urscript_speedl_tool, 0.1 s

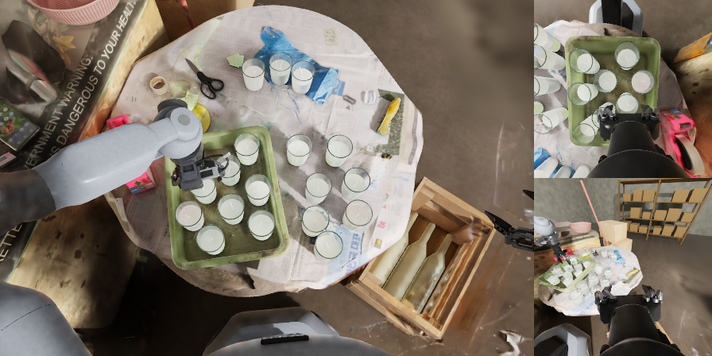R 460 717 221, -35 58 74, 89 -4 45, 90. L -167 949 340, 0 100 0, -98 0 -22, 83. Camera 1038, 0 94 35, 100 0 0

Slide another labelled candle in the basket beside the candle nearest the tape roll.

speedl(in_tool([0.000, 0.000, 0.000, 0.00, 0.00, 0.00]), a=5) # right
rq_move(0) # right
speedl(in_tool([-0.004, -0.003, 0.001, -0.04, -0.01, 0.00]), a=5) # left
rq_move(108) # left
